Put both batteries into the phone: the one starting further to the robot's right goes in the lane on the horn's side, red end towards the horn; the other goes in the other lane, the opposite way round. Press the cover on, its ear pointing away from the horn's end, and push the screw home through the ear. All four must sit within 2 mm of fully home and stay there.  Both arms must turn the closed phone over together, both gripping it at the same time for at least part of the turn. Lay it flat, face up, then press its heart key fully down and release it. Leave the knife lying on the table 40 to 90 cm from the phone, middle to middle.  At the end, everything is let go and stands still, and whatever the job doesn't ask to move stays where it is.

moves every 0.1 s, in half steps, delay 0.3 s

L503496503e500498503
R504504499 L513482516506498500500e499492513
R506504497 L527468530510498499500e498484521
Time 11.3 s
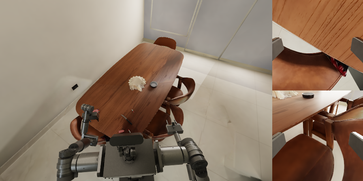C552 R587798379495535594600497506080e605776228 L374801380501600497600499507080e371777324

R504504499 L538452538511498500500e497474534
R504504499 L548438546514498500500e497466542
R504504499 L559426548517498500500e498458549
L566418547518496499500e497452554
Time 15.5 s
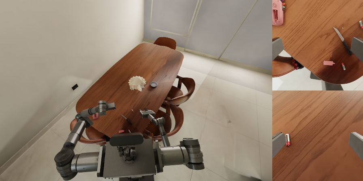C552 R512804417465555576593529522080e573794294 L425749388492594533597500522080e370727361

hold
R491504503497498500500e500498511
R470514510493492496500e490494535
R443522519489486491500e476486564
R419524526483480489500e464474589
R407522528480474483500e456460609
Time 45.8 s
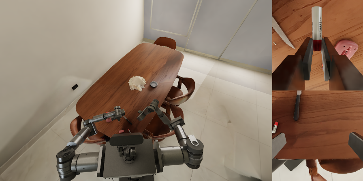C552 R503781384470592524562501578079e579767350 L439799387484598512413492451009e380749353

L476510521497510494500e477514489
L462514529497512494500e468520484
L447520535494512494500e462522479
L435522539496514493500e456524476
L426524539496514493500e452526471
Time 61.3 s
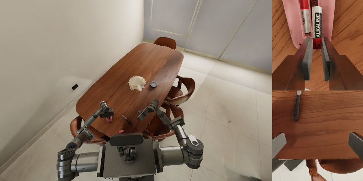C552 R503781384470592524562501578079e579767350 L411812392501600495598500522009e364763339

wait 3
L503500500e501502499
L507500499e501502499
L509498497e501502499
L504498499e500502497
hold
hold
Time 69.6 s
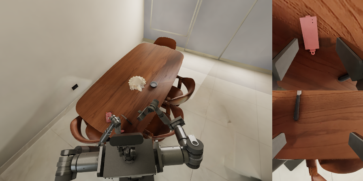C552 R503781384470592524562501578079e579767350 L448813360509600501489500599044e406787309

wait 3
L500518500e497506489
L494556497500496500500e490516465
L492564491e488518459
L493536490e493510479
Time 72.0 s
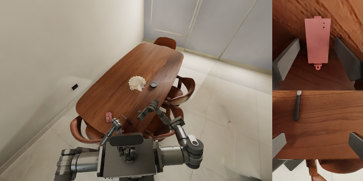C552 R503781384470592524562500578079e579767350 L448823358508600502483500599041e406790301

L501500501500500500489
L500500500500500500493
hold
hold
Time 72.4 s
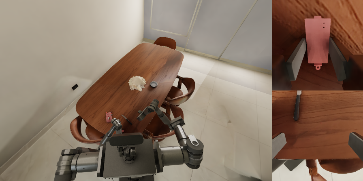C552 R503781384470592524562500578079e579767350 L448823358508600502483500599025e406790301

hold
L500486500500500500506
L500470500
L487452518
L472438534e483478562
L466432542e476472572
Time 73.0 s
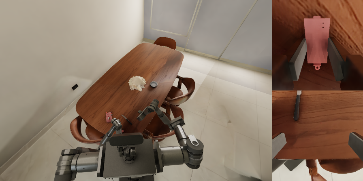C552 R503781384470592524562500578079e579767350 L448821358508600501483500598023e406789302

L459434546
L479460527504530501500
L496488510507562501500
L496498504506568503500e416480549
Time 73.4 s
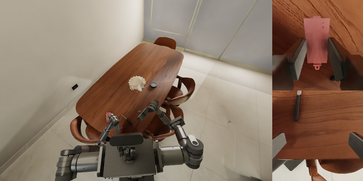C552 R503781384470592524562500578079e579767350 L442809363508600501483501599023e403785312

L493500504506566503500e411474552
L483500508508568506500
L490500504507568504500
L493500504504536501500
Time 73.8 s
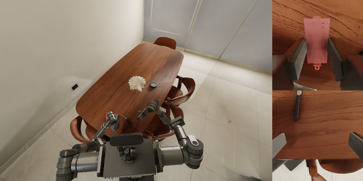C552 R503781384470592524562500578079e579767350 L442806365509600500527498596023e394781322

L494498503
hold
hold
hold
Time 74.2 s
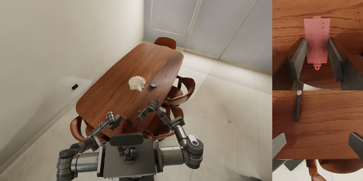C552 R503781384470592524562500578079e579767350 L440806365508600501559495580023e384778327

L497502503e499498501
L491504511501508501500e491496506
L481508521501516504500e484490513
L473512532500520506500e477484517
L463512542500526506500e470480521
L453512549501530507500e465476524
L446512553501530507500e460472525
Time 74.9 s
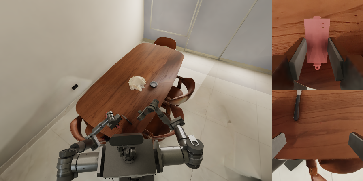C552 R503781384470592524562500578079e579767350 L438807368507600501566495575023e381776329

L443510556500532506500e460470525
L437506559500532506500e460466525
L436504558500530506500e459466524
L437500556500528506500e460466522
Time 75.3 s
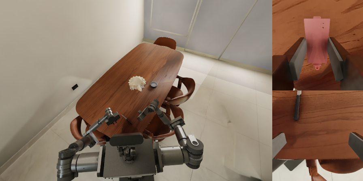C552 R503781384470592524562500578079e579767350 L429810378503600500583498556023e374771333

L440498553500524503500e465468518
L445496546501520501500e466472514
L452496537501516501500e472476511
L463496528500512500500e480482508
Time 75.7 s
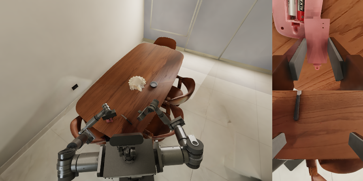C552 R503781384470592524562500578079e579767350 L417811390500600499594500534023e366765338

L477496517500508500500e489488506
L491498506e497494503
hold
hold
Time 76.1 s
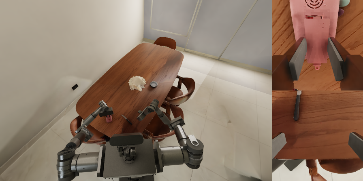C552 R503781384470592524562500578079e579767350 L408810397500600499597500523023e361761340

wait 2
L500512500e503504497
L503532500e507514490
L503538497e509516489
L501522496e504510493
L500504497
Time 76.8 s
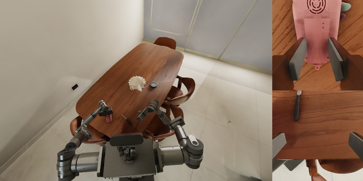C552 R503781384470592524562500578079e579767350 L408812398500600500598500522023e361760340

hold
hold
hold
L501504499
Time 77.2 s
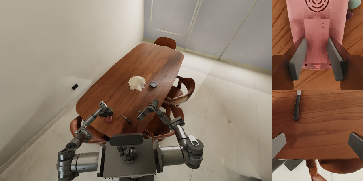C552 R503781384470592524562500578079e579767350 L408816398500600500598500522023e361762338

L501504499
L501504499
L503504497
L503504497
L501504499
L500504500
L499504499
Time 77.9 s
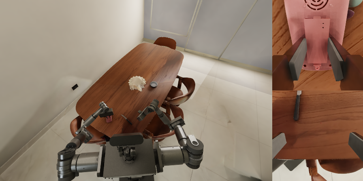C552 R503781384470592524562500578079e579767350 L408816397500600500598500522023e361763338

L499504499
L501506499
L501506499
L500500500
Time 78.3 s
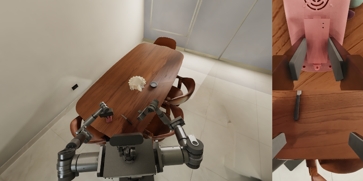C552 R503781384470592524562500578079e579767350 L408817397500600500598500522023e361763338

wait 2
L500498500
L500496497
L500496497
hold
L500498500500500500514
L500500500500500500507
hold
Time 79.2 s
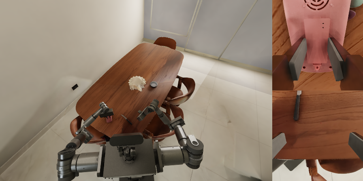C552 R503781384470592524562500578079e579767350 L408817397500600500598500522023e361763338

hold
hold
hold
hold
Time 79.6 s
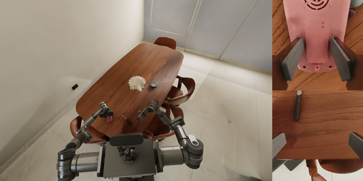C552 R503781384470592524562500578079e579767350 L408817397500600500598500522031e361763338

L500464500500500500495
L500428500500500500495
L500450506
L503486506
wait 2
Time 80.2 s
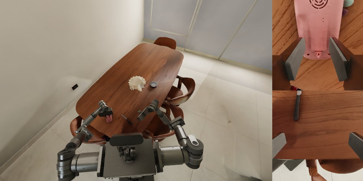C552 R503781384470592524562500578079e579767350 L408809397500600499598500522027e361761340

hold
hold
L507502504500496500500e506498503
L527506513499488499500e520496511
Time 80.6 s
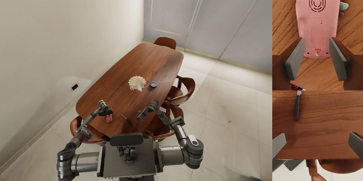C552 R503781384470592524562500578079e579767350 L408808397500600500598500522027e362760341

L551512523497478497500e541490521
L575516533497468497500e559484529
L593518537497462497500e573478534
L602516537499458499500e583470536
L604512537499454501500e590464534
